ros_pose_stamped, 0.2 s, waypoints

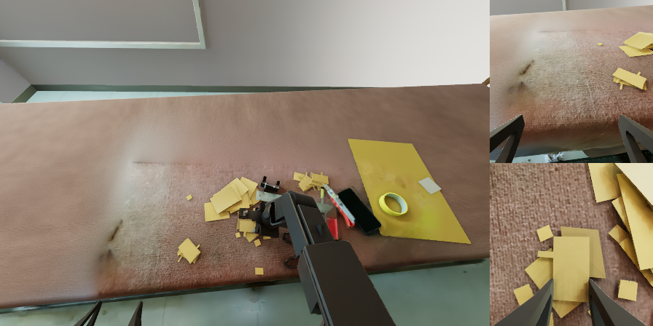R 587 -64 15, -1 43 -90, 100 -5 -4, 36. L 376 291 76, 94 -1 -35, -2 -100 -3, 99. Camera 426 -17 658, 55 -2 -84, -1 -100 1
right_pose: {position: {x: 0.5872, y: -0.0643, z: 0.0146}, orientation: {x: -0.711, y: -0.667, z: -0.150, w: 0.165}}
right_gripper: {position: 0.0355}
left_pose: {position: {x: 0.3763, y: 0.2909, z: 0.0759}, orientation: {x: -0.822, y: 0.016, z: -0.569, w: 0.008}}
left_gripper: {position: 0.0991}

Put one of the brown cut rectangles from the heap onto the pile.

right_pose: {position: {x: 0.5863, y: -0.0645, z: 0.0195}, orientation: {x: -0.710, y: -0.668, z: -0.148, w: 0.163}}
right_gripper: {position: 0.0310}
left_pose: {position: {x: 0.3765, y: 0.2909, z: 0.0758}, orientation: {x: -0.822, y: 0.016, z: -0.569, w: 0.008}}
